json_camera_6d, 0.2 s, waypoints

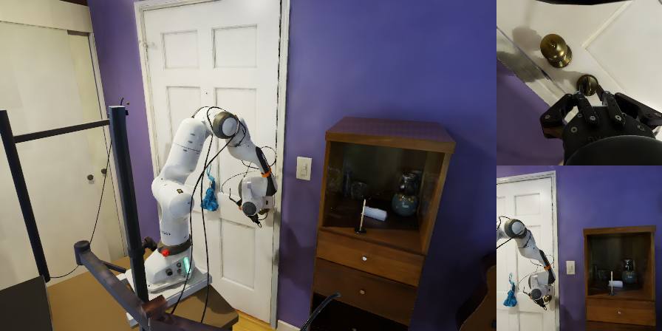R 86 158 1582, 23 -12 96, -66 -75 7, 36. Camera 184, 0 -95 -31
{"arm": {"position": [0.086, 0.158, 1.582], "rotation": [-0.716, 0.650, 0.255, -0.658, -0.750, 0.065], "gripper": 0.036}}

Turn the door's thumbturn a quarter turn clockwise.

{"arm": {"position": [0.086, 0.159, 1.594], "rotation": [-0.737, 0.629, 0.246, -0.630, -0.772, 0.088], "gripper": 0.035}}
